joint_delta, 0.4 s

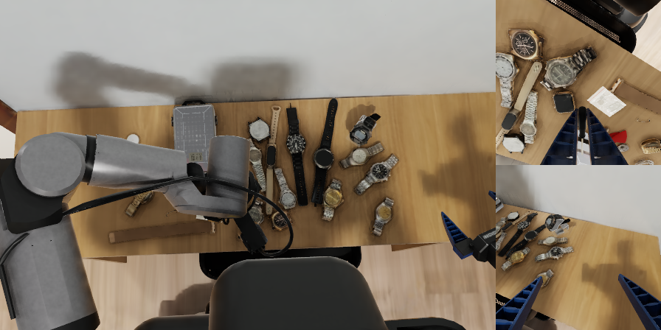R joints 34 -28 -55 -123 84 -72 39, 242 -424 160, 76 28 -59, 35 -94 0, 101. L joints -98 39 -96 -111 -95 -65 -35, 287 38 62, 0 0 -100, -50 87 0, 11. Camera 132 8 1050, 23 -1 -97, -5 -100 0

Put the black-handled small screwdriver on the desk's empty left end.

L479517518485527484506490
